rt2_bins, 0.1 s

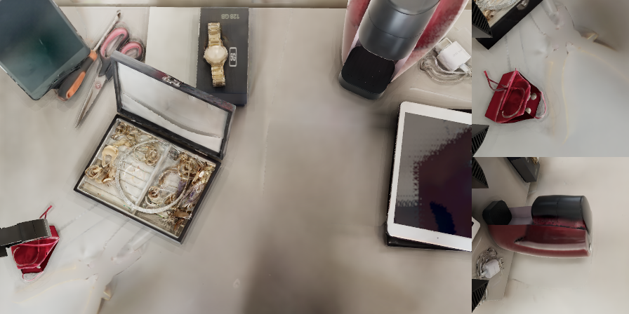R 368 -331 218, 93 27 -27, 28 -96 1, 94. L 314 381 53, 23 -31 -92, -17 92 -35, 94. Camera 173 55 954, 27 -2 -96, -6 -100 0

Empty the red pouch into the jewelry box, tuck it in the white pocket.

0 128 128 128 128 128 128 0 128 128 124 136 132 123 0
